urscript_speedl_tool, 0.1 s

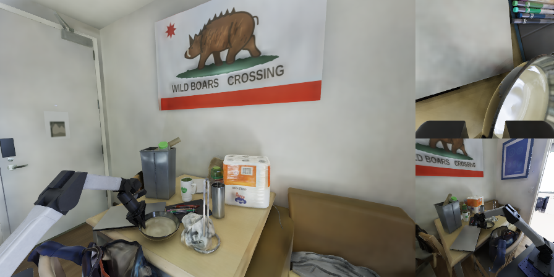R -324 522 749, 46 87 17, 88 -47 0, 8. Camera 572, 0 12 99, 100 1 0

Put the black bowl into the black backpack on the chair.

speedl(in_tool([0.000, 0.000, 0.000, 0.03, 0.01, 0.02]), a=5)
rq_move(255)
